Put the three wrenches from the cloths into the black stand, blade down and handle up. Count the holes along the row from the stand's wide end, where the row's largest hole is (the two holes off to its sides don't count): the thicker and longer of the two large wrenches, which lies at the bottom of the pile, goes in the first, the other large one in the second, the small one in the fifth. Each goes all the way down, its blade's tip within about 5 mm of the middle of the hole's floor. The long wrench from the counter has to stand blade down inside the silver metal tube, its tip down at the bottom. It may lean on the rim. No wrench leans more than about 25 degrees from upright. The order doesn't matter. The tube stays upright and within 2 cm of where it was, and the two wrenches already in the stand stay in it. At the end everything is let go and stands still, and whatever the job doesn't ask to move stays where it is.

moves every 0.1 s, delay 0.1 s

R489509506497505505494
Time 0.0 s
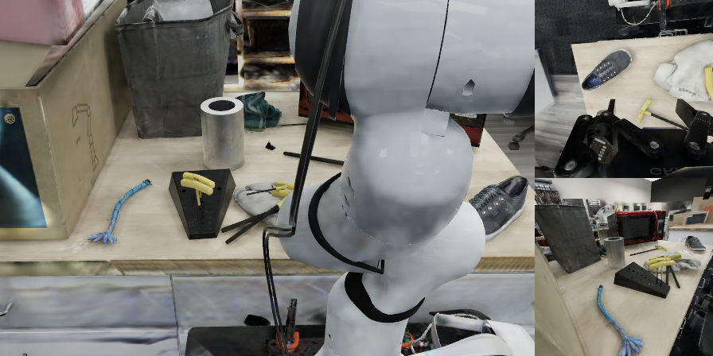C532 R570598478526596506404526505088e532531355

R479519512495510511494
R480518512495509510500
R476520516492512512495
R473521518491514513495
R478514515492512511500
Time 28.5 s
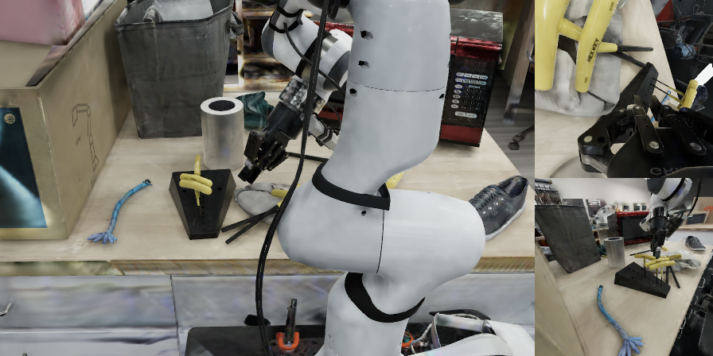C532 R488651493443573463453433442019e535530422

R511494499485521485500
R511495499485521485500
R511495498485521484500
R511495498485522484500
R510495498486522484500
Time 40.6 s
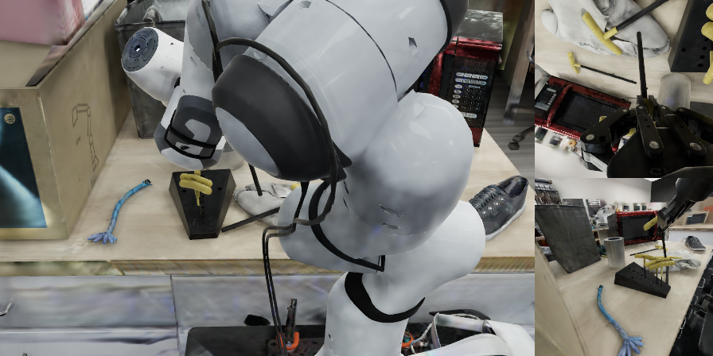C532 R487622492537569562407529523012e515535354

R490493505505498498490
R492493505504499500490
R492493505504499501490
R493494505504499501490
R493494505504499501490
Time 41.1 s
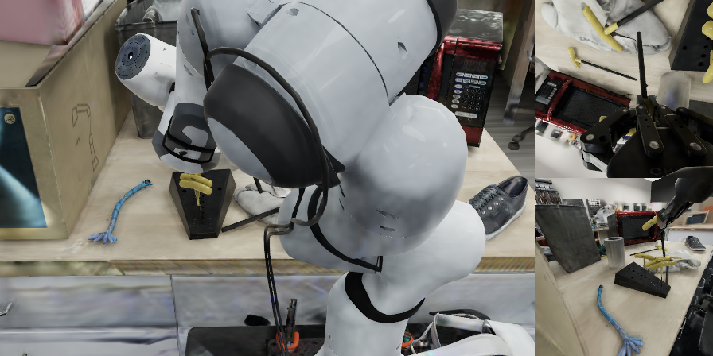C532 R486622492538567564408532522012e513536353

R493496504503499501490
R495497502
R497499501
hold
hold
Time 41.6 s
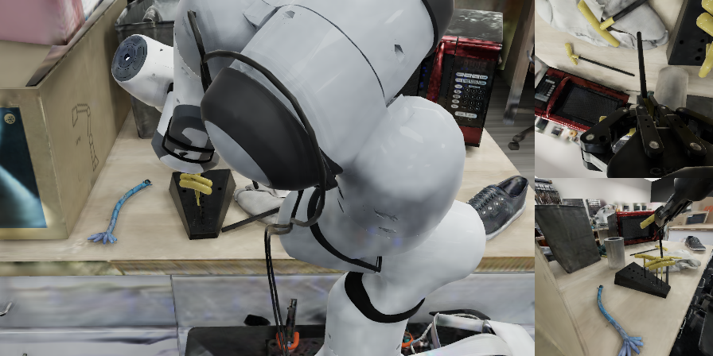C532 R484621493537565566407530522012e512536353

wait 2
R493502513
R485503525
R484504526
R476507531
R470508532497500502490
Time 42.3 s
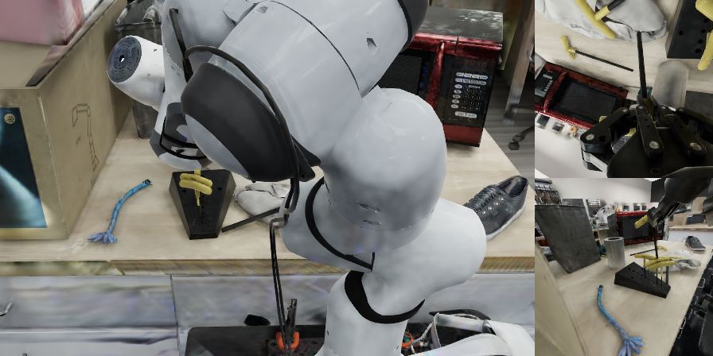C532 R482620497538563568408531523012e508536356

R472507526497500502490
R466507523497500502490
R462507518497501502490
R466505513497501501490
R468504507497502501490
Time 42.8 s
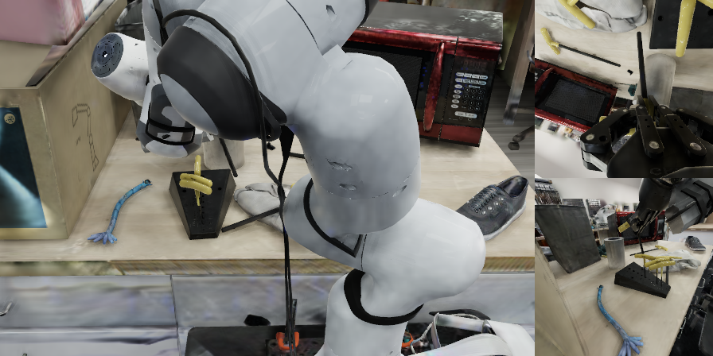C532 R470623507536563568407530521012e501534370

R472501503497502500490
R474501500498502500490
R478500499498502500490
R483499499498503500490
R487499498498503500490
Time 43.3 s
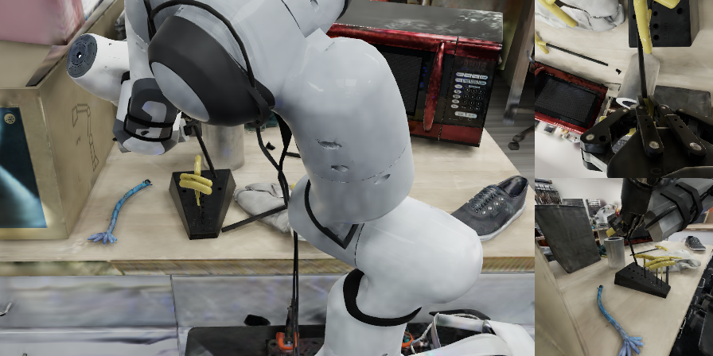C532 R460624509536564568407530521012e498534376

R489499497498503500490
R490499496498503500490
R490499495497503500490
R490499495497503500490
R492499495497503500490
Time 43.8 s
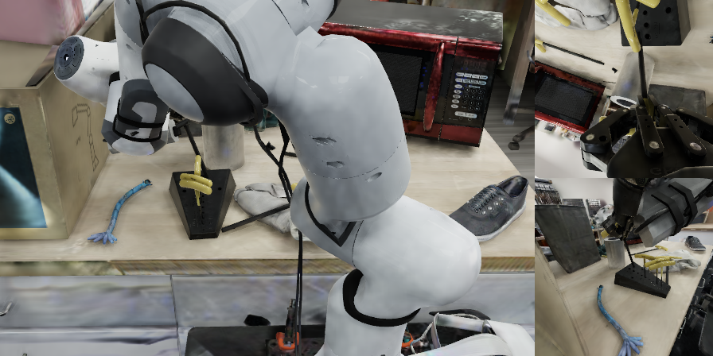C532 R455625509536563568407530521012e496534378

R495499495497503501490
R498499495497503501490
R500498495497503501490
R500499494497503501490
R500499494497503501490
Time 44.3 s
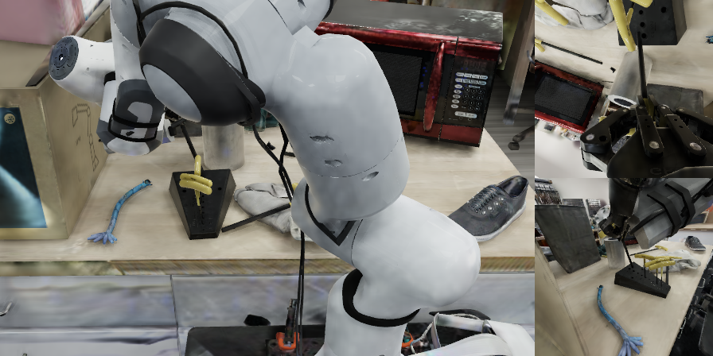C532 R454625509536563568407531521012e495535378

R499499495497502501490
R499499496
R499500497
R500500497
hold
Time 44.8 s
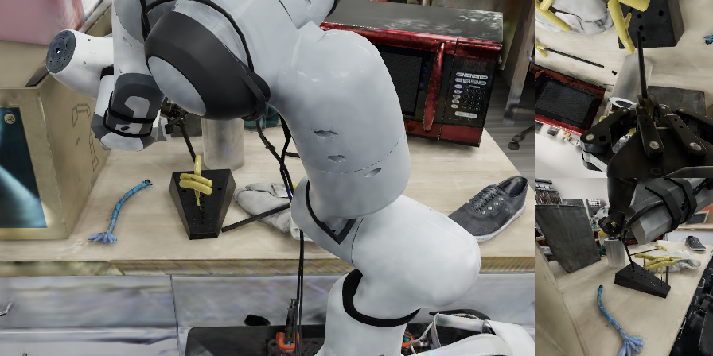C532 R454624508537566566407529523012e497534379

hold
hold
R502499501
R502499501
R502499501
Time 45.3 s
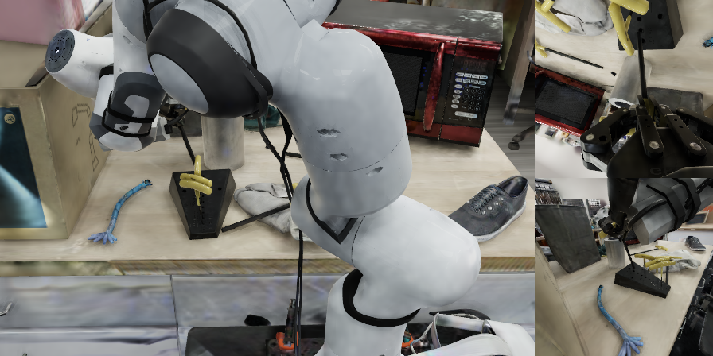C532 R453624508537566565407530522012e497534380

hold
hold
hold
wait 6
R500503500
R501507500
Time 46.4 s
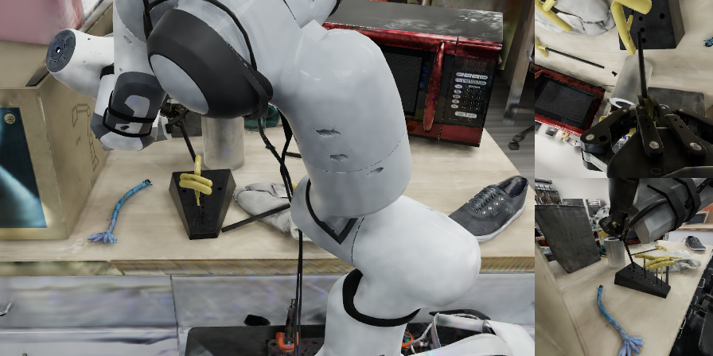C532 R454624508537566565407530522012e497534379

R500509500
R499510500
R497509501
R496508502
R494507503
